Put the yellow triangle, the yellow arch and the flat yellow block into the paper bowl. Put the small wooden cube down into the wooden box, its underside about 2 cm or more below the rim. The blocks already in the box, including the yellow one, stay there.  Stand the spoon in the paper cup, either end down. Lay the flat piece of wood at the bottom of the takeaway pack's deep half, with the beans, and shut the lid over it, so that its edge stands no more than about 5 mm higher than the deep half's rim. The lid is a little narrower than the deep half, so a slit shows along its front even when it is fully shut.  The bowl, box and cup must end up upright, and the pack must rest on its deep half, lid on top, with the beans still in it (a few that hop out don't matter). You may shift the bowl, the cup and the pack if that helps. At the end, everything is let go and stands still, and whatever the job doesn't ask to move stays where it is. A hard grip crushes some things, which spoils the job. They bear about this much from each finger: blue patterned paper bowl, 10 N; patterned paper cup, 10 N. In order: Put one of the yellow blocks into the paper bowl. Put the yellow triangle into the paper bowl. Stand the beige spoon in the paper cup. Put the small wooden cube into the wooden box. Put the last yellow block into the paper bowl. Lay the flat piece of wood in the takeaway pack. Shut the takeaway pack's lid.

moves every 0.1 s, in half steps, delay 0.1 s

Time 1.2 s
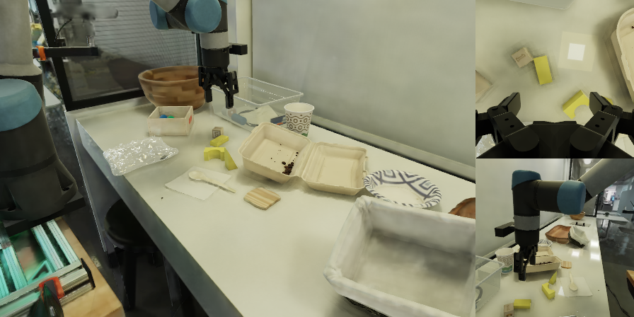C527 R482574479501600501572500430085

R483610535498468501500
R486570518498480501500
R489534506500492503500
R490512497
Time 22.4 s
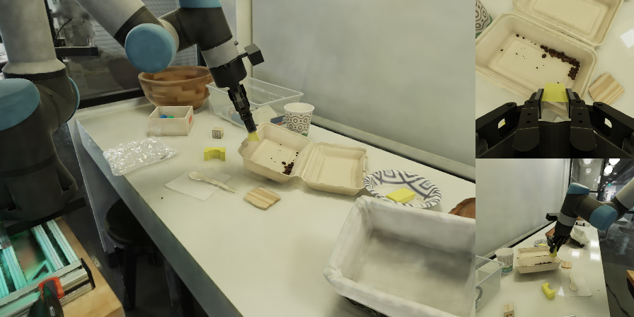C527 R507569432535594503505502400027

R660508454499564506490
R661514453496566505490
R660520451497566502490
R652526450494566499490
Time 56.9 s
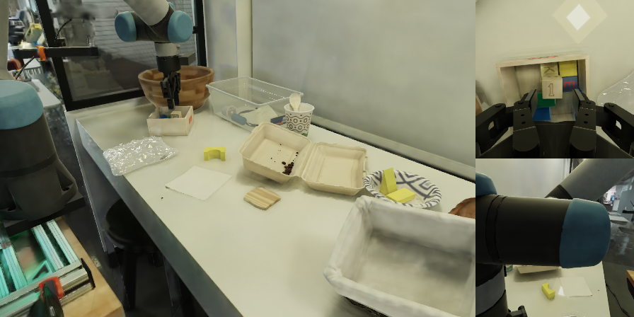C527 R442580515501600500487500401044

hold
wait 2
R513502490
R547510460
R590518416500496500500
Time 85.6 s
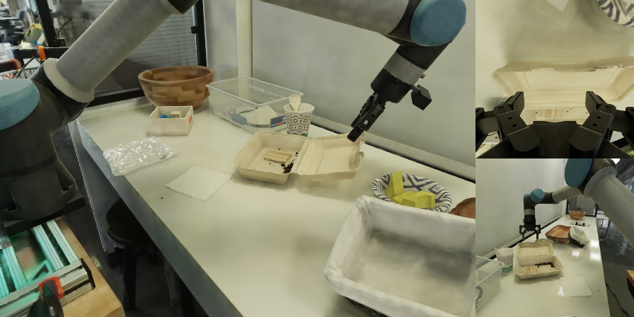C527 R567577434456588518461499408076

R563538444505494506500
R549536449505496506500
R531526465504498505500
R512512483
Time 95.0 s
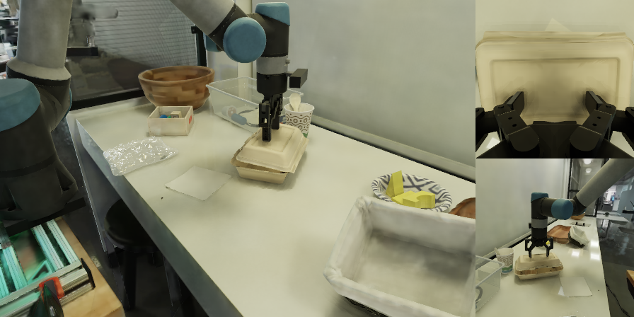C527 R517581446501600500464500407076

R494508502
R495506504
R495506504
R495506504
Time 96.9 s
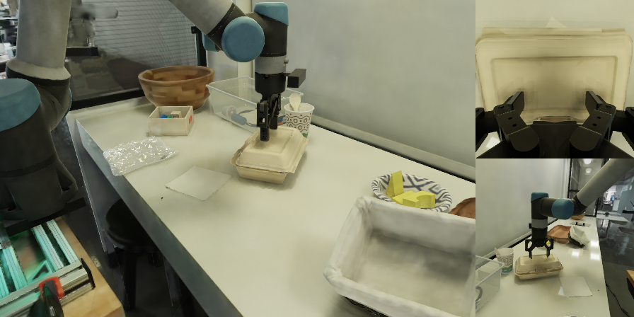C527 R516580447500600500464500407076

R501472502502500499509
R501468502502500499509
R501462502502500499509
R504462502
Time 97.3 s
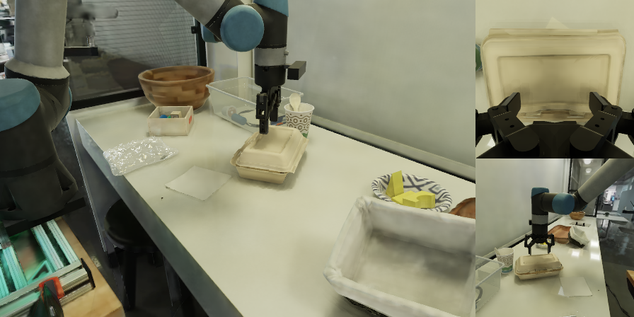C527 R516576447500600500464500407084

R504460502
R504460502
R503460500
R503466500
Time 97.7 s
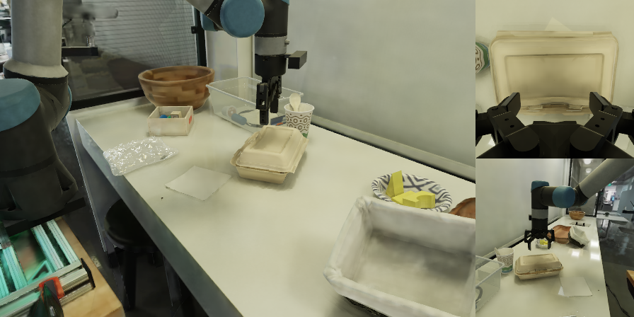C527 R516570447500600500464500407085

R503478500
R501488502
R501494502
R501494502
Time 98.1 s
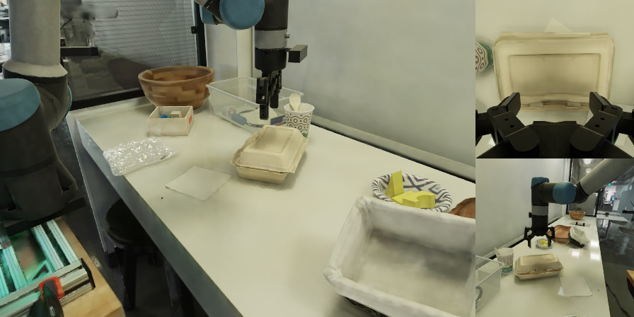C527 R516567447501600500464500407085

R501494502
R501494502
R501496502
hold
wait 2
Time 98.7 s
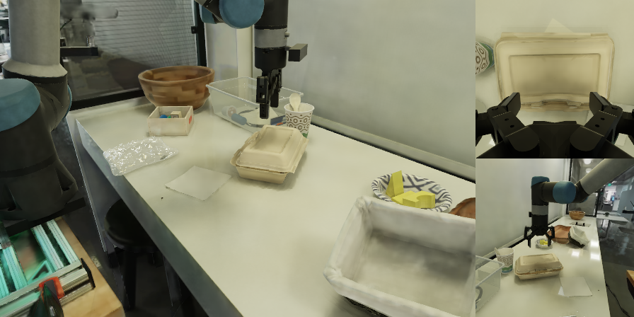C527 R516566447501600500464501407085

hold
hold
hold
hold
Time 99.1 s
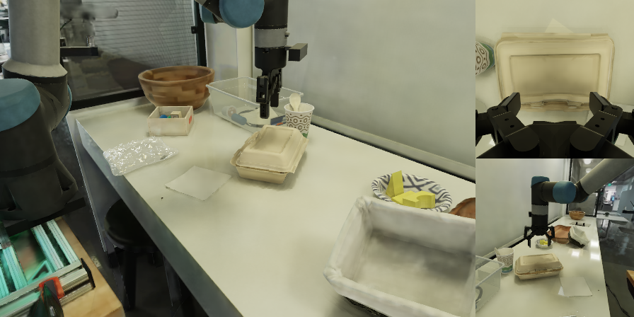C527 R516566447501600500464501407085

hold
hold
hold
hold
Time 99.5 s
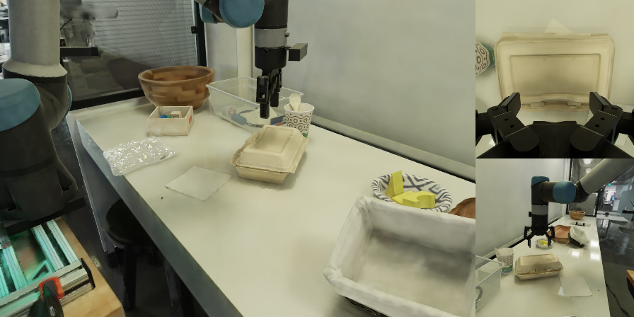C527 R516566447501600500464501407085

hold
hold
hold
hold
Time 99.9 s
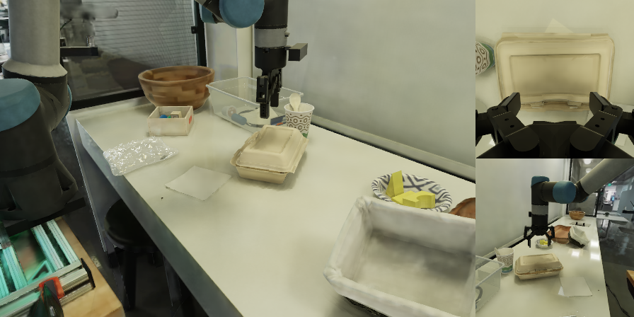C527 R516566447501600500464501407085

done
